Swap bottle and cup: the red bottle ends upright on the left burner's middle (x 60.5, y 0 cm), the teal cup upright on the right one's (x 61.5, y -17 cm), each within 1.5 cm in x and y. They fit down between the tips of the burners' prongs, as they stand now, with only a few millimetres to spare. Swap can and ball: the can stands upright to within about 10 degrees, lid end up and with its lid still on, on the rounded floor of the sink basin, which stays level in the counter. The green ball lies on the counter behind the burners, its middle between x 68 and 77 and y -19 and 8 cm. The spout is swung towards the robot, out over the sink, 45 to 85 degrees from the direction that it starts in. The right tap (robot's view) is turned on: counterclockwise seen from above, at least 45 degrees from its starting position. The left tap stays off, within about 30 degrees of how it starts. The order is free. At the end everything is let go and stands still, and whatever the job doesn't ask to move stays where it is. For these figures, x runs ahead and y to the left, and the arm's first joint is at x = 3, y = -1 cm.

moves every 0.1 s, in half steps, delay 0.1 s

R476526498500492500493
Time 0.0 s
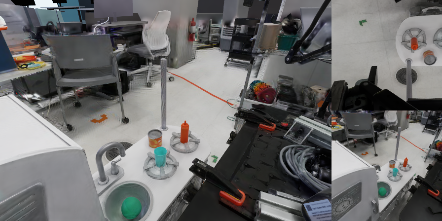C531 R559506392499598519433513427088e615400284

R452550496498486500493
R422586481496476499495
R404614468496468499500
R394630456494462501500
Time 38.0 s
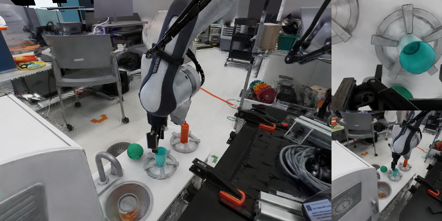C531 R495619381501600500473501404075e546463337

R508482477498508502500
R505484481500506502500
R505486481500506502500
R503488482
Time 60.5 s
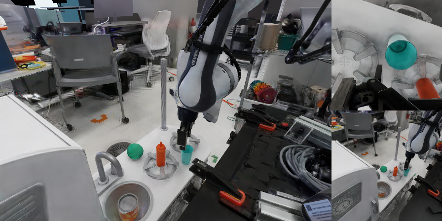C531 R520619383500600500467500405075e557455345

R502506502
R492500501
R493498503
R493498503
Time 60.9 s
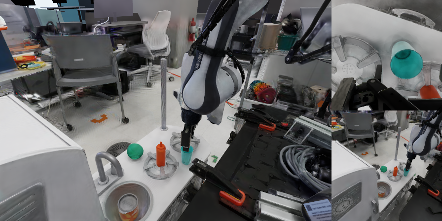C531 R522620384500600500468499405075e558457346

R495498503
R497498504
hold
hold
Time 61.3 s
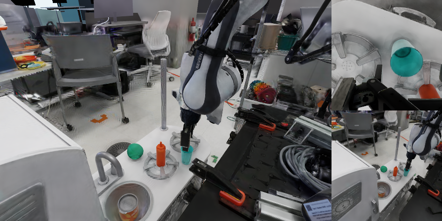C531 R521620384499600500470500405075e558457346

hold
hold
hold
R499516504
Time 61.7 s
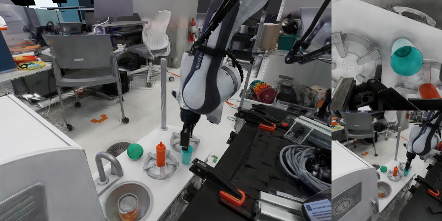C531 R521620384499600500469500405075e558457346

R494532509
R495548507
R497560506
R502564498
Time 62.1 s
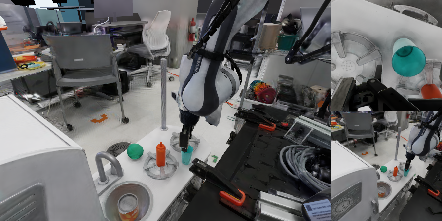C531 R521623384499600500469500405075e558459347

R505564495
R504548499
R500530502
R497516508
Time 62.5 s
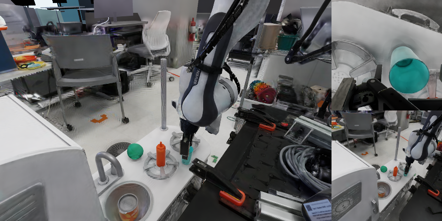C531 R522631383500600499469499405075e557466348

R497506508
R497504508
R499504504
R500504502
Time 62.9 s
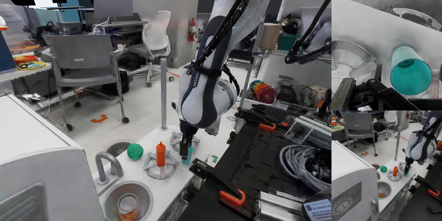C531 R522631384500600499469499405075e556467348

R500504500
hold
hold
hold
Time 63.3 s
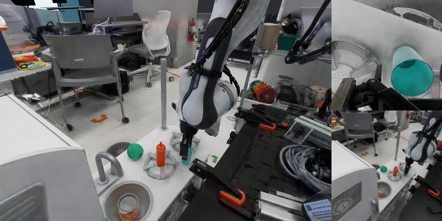C531 R522632384500600500469500405075e556468348

hold
hold
hold
R502500500500500500460
R502500500498500500460
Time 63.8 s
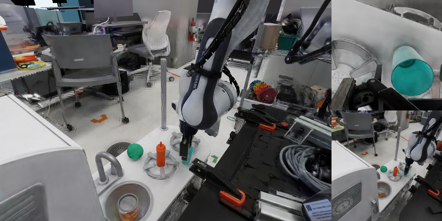C531 R521632384500600500469500405074e556468348

R500500500498500500460
R500500500498500500460
R500500500498500500460
R500500498498500500460
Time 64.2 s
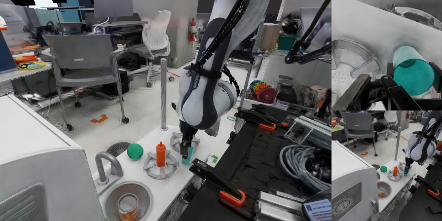C531 R521632384500600500469500405049e556468348

R502500498498500500460
R502500498498500500460
hold
hold
hold
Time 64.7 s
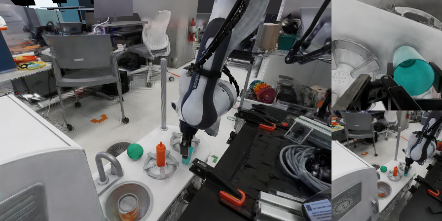C531 R521632384500600500469500405049e556468348

hold
R508474491
R513446482
R509414493
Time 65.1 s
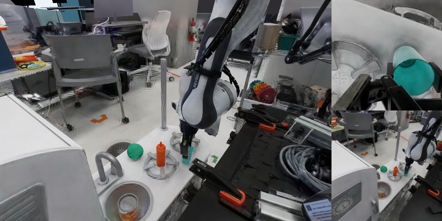C531 R522632384500600500468500405049e557467348

R503386507
R497404554
R496436595
R500478622
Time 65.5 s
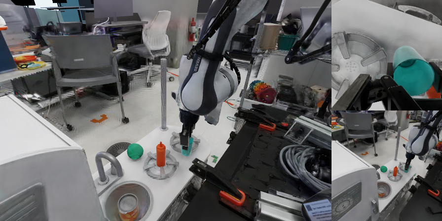C531 R521621388500600500468500405049e559460348

R501512636
R499532615
R495542592
R487536553
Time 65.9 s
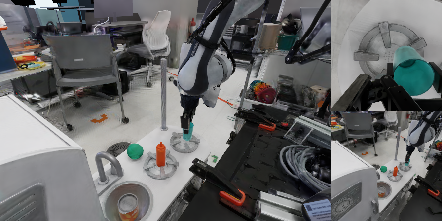C531 R524619407501600499467500406049e565462353

R482526525502494502490
R478514508502494502490
R480506501
R484502499
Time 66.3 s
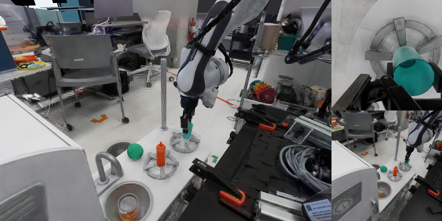C531 R524623412501600499467499406049e566468355

R488500500
R490500500
R494502499
R496502499
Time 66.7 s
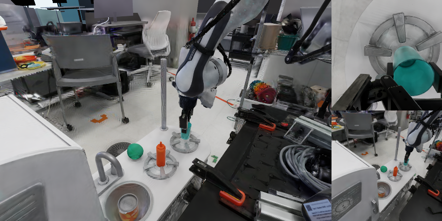C531 R522623412500600500469500405049e566468355

hold
hold
hold
hold
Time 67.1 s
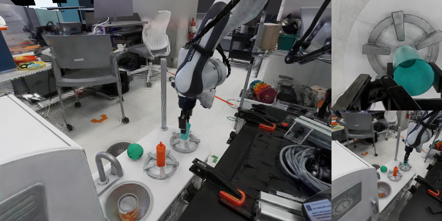C531 R522623412500600500469500405049e566468355

hold
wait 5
R498508502
R495516503
R495524505
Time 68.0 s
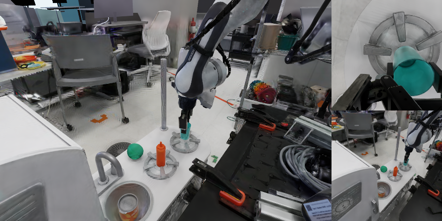C531 R522623412500600500470500405049e565469355

R497530504
R500532502
R500534498
R500524500
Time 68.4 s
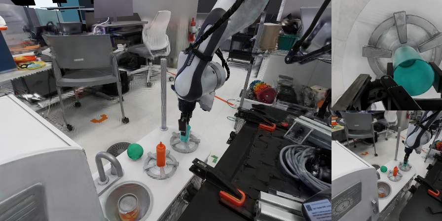C531 R522627412500600500470500405049e565472355

R498516502
R495506503
R495502503
R498504502
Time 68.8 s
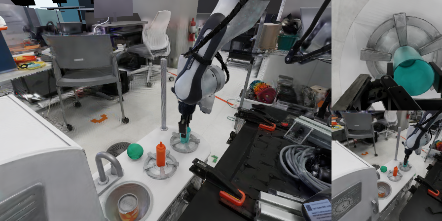C531 R522629412500600500470500405049e565474355

R498504502
hold
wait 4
R500502500500502500527
R500502500500500500527
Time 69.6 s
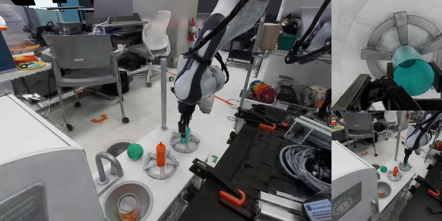C531 R522629412500600500469500405049e565474355

R500502500500500500527
R500500500500500500518
R500498500500500500509
R500496502
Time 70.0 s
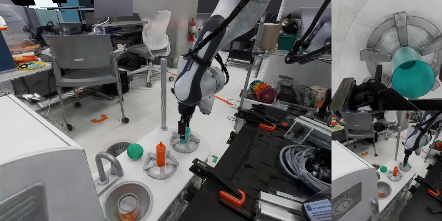C531 R522630412500600500469500405075e565475355

R500494502
R500496500
R500496498
R500496498
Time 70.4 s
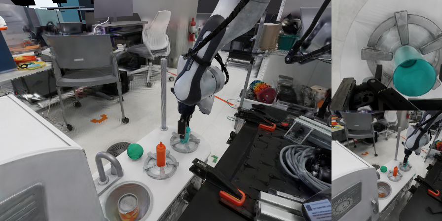C531 R521630412500600500469500405075e565475355

R502496498
R502496498
R502470478500500500513
R503444456500500500513
R493404434500500500510
R486372416
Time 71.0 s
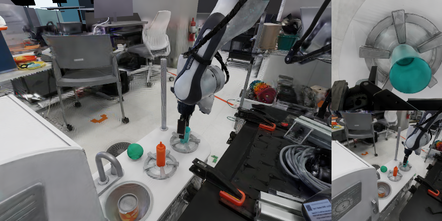C531 R520626410499600500470500404088e564469353

R481350410
R480340405
R482340404
R486342402498504498500
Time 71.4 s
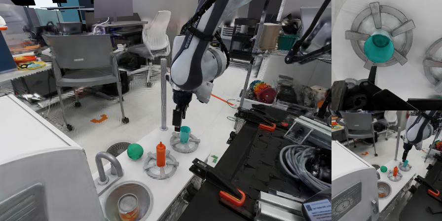C531 R514610401499600501471501404088e562455348

R488346405496506497500
R485348406497506495500
R482368426497506495500
R479390442496504497500
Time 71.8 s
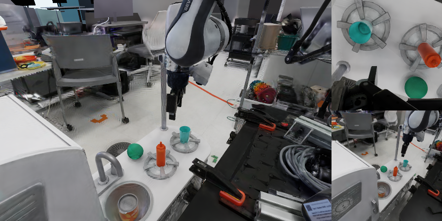C531 R509589391499600501471501404088e563437339

R490428462496504497500
R502462474496504497500
R511486484496504497500
R513496486496504497500
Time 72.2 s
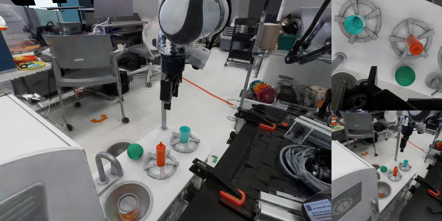C531 R506578386499600501471501404088e565429332

R510498488
R508494491
R505492495
R502492498
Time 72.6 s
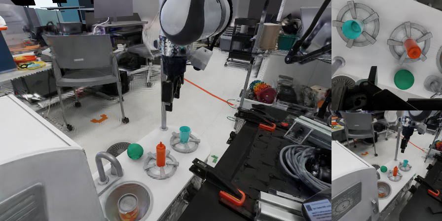C531 R507579385500600500470500405088e566428332

R502494500
hold
hold
hold
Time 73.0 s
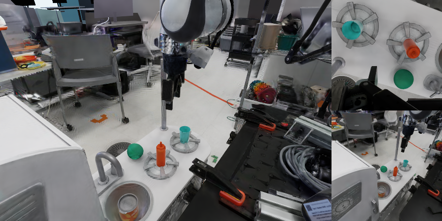C531 R507578385500600499469499405088e566428332

hold
hold
hold
hold
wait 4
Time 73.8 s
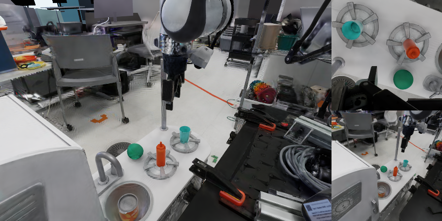C531 R507578385500600499470499405088e566428332

hold
hold
hold
hold
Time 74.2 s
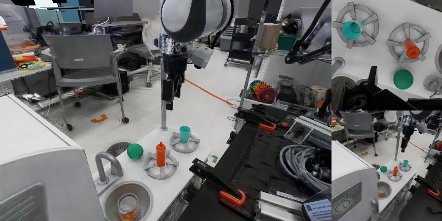C531 R507578385500600499470499405088e566428332

hold
hold
hold
hold
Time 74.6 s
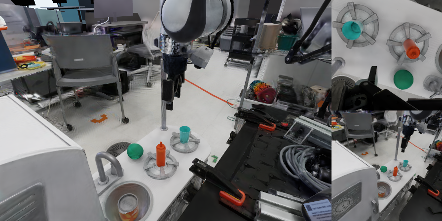C531 R507578385500600499470499405088e566428332

done
